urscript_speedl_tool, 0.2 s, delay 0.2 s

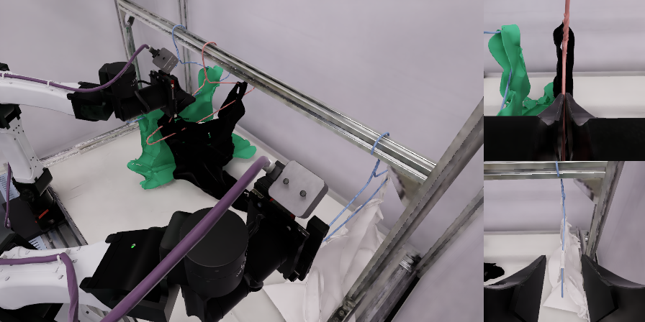R 109 346 259, 73 1 68, 68 2 -73, 44. L -115 436 709, 72 4 69, 69 4 -72, 4. Camera 820, 3 68 73, 100 -4 0

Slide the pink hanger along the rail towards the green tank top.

speedl(in_tool([-0.035, 0.004, 0.052, 0.00, 0.00, 0.00]), a=5) # right
rq_move(129) # right
speedl(in_tool([-0.011, -0.006, 0.001, 0.01, 0.01, -0.03]), a=5) # left
rq_move(140) # left
